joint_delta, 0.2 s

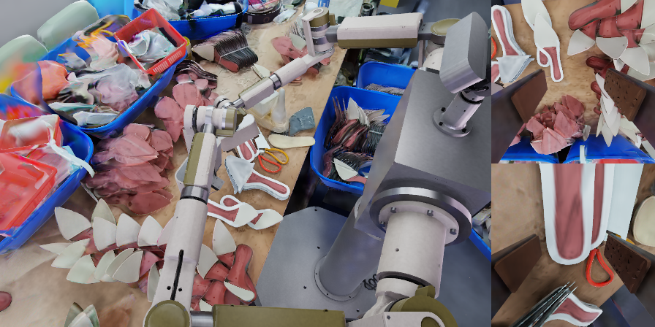R joints -20 86 -60 -104 -95 -79, 498 -183 38, -18 -21 -96, -67 -69 28, 73. L joints -9 67 -95 -99 93 111, 463 167 280, 0 0 -100, 5 100 0, 69. Camera 175 547 1073, 24 -53 -81, -91 -41 0

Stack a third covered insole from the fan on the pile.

R498499501497503499501 L500500500500500500499
